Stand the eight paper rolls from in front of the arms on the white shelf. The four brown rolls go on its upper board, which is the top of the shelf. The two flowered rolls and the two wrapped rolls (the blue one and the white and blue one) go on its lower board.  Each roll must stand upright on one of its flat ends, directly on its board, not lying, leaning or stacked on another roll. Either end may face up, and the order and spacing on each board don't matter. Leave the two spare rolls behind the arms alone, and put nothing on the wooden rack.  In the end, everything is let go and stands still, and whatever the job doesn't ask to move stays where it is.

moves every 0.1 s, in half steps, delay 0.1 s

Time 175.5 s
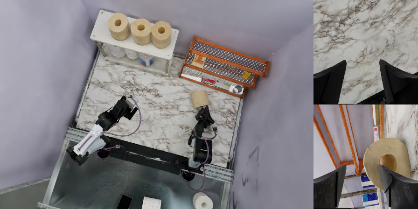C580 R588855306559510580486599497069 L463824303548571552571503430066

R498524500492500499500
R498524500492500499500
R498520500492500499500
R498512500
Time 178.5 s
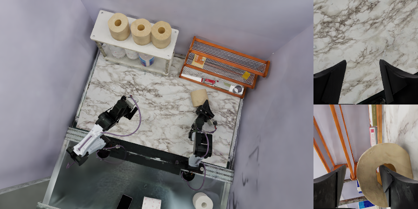C580 R589859316559513579487599494069 L463823303548570552572503430066

hold
hold
hold
R498498500502498500460
R498498500502500500460
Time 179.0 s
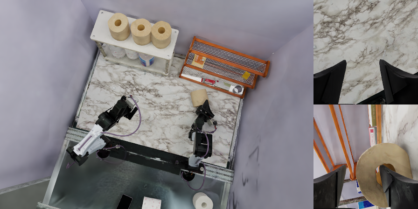C580 R589859316559513579487599493063 L463823303548570552572503430066

R500498500502500500460
R500496500502500500466
R502496500502500500470
R500496500502500500472
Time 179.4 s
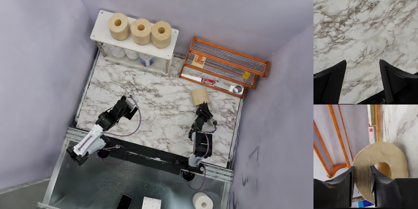C580 R588859317559514580487599493029 L463823303548570552572503430066

R500496500502500500473
R502496500502500500473
R502476498
R502454498
R502420498
R502390500
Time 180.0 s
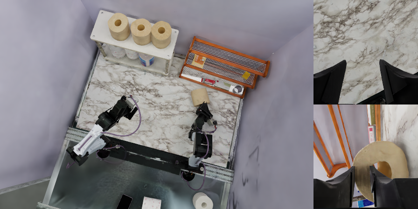C580 R588858316558515580486599491028 L463823303548570552572503430066

R502386502506502499490
R503402505506502499490
R502448502
R502482498
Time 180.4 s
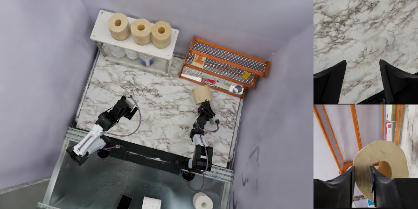C580 R588844317558512581487599495028 L463823303548570552572503430066

R503488496
R504476499
R504466501508502499490
R504462501510502499490
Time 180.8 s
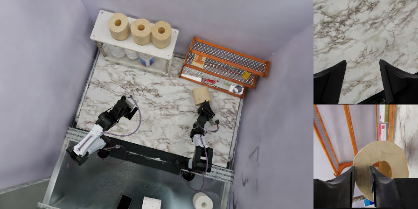C580 R588846317558517580486598489028 L463823303548570552572503430066

R504462501510502499490
R504464503510502497490
R504476503508502499490
R502490502
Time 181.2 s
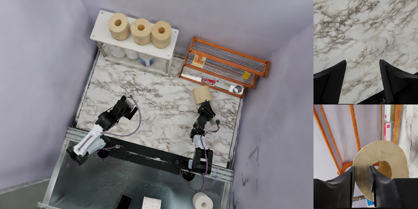C580 R588843317558514580486599492028 L463823303548570552572503430066

hold
hold
hold
hold
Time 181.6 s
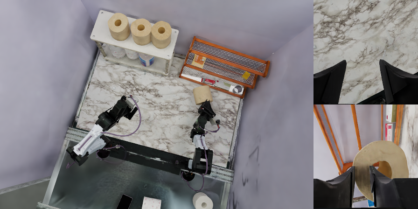C580 R589842317559514580487599493028 L463823303548570552572503430066

hold
R487494506482494487490
R476492511461488474490
R453498515434478454490
R431512514412468437490
R409538511399460431490
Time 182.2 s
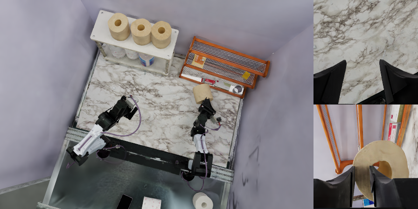C580 R586835320557515581499599483028 L463823303548570552572503430066

R402562504393458430490
R395578497391456431490
R390580494393456432490
R380588494395452432490
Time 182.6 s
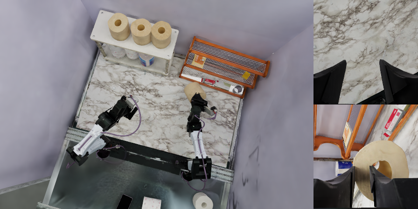C580 R569831326546528584533582454027 L463823303548570552572503430066

R374602492393450430490
R373606483398446426490
R376598480402444425490
R386584479414442427490
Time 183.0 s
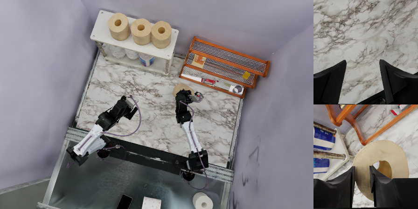C580 R545833334534546582566550444027 L463823303548570552572503430066

R396572481424442428490
R418572480437448436490
R436574483446454444490
R465584479458468455490
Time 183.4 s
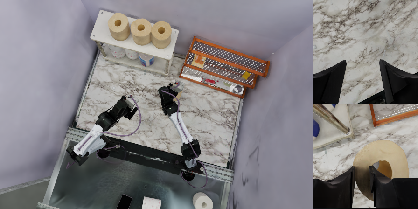C580 R523836338524557578589520458027 L463823303548570552572503430066

R483590477464478466490
R502594472472488474490
R508594473475492480490
R510592473478494483490
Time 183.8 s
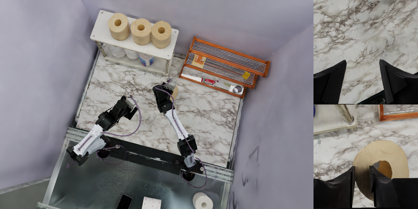C580 R518842339523560576594508466027 L463823303548570552572503430066

R510590473478494483490
R510580475480496485490
R507568477480496485490
R509560477482496485520
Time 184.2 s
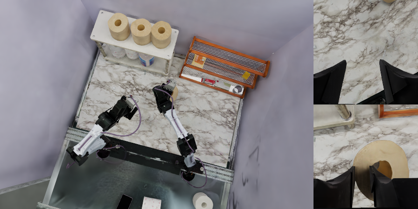C580 R518846339523561576594506466027 L463823303548570552572503430066

R510558475482496485520
R508546471482496485519
R507536463480496485500
R505518454480496485500
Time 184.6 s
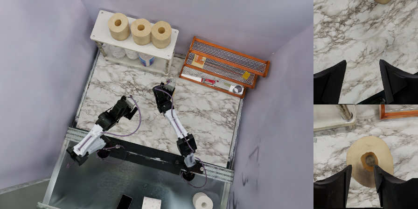C580 R518846339523560576594507467046 L463823303548570552572503430066

R504500446480498487500
R509470451480498487500
R512438459484500487500
R535420457483494489500
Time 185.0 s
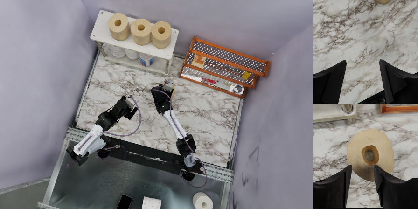C580 R516845336522563574595503469046 L463823303548570552572503430066

R557426442477488491500
R596456409467478489500
R621464388465468491500
R643476367467468493511
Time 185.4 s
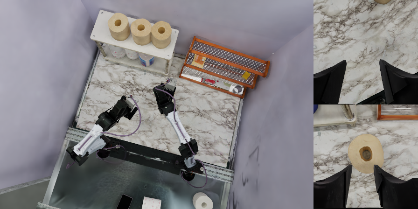C580 R521832333519564574596502473046 L463823303548570552572503430066

R641490351469468493511
R626496347473472494515
R613500349477474495508
R610504358481478495510
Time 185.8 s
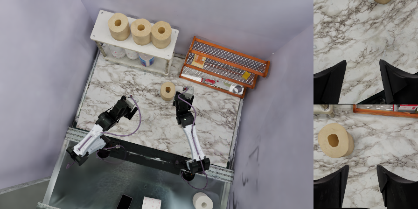C580 R544824315515567573598500480060 L463823303548570552572503430066

R613506365482482497505
R607518374482486499500
R596530383482486501500
R578542396479490503500
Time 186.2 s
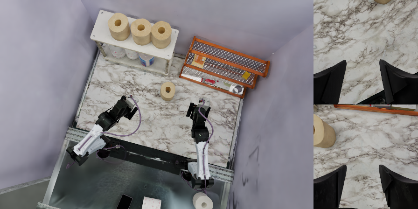C580 R565818299516565575598499480067 L463823303548570552572503430066

R562548406479496503500
R530548434481494505500
R503546454481490505500
R484544469481488507500
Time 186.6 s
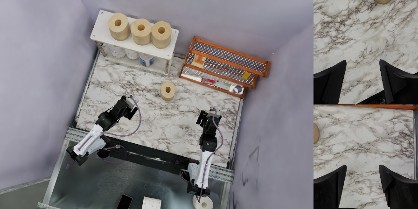C580 R578818289520564574597498476067 L463823303548570552572503430066

R479544475481488507500
R481542475481490507500
R483542475481492507500
R485538476483494508500
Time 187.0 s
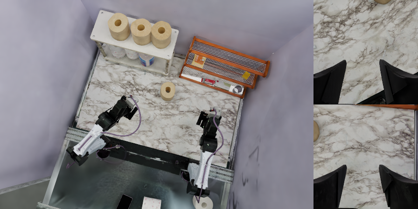C580 R578819288517566574598498479067 L463823303548570552572503430066

R490526482487496504500
R494516489492498503500
R497506495
hold
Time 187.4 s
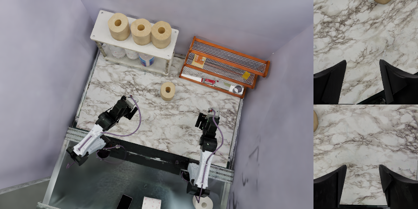C580 R576823285514571569598499481067 L463823303548570552572503430066

R504500503
R503498505
R503498505
R501498504
R501498504
R501498504
R501498504
R503498505
R503498505
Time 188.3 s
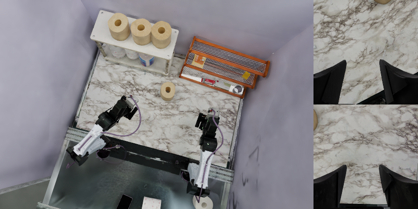C580 R576824285514571569598499481067 L463823303548570552572503430066

R501496504
R501496504
R502496502
R502496502 L516482514502496498500
R499496504 L534466529504494499500
R499496504 L576476558505492495500
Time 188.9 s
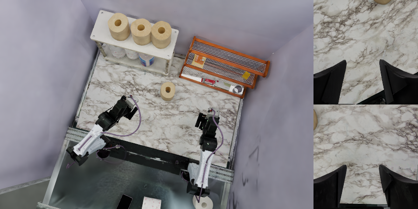C580 R576824285514571569598499481067 L464822304548570553572503430066

R500496502 L610504579505490495500
L624540593498492498500
L629550602496494497500
L629532614503494492500
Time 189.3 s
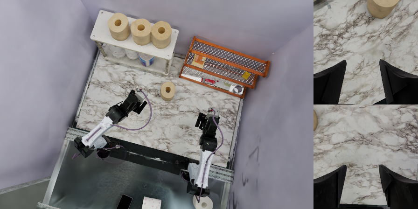C580 R576824285514571569598499481067 L479824314547571552573503432066

L632514618510494487500
L628510606517496482500
L624514593521496483500
L592538564514498488500
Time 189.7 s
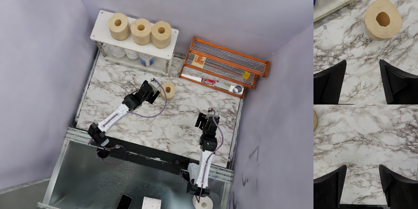C580 R576824285514571569598499481067 L497830330547569554574502433066

L566554546509498493500
L547554539505498495500
L539548538505498497500
L532542533
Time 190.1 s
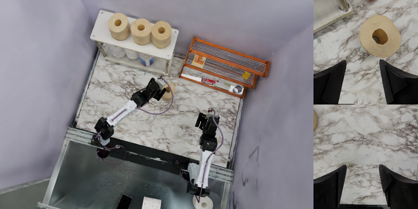C580 R576824285514571569598499481067 L506837336549567556574503433066

L528534530
L521514525505498495500
L517500521507498495500
L514494516505498495500
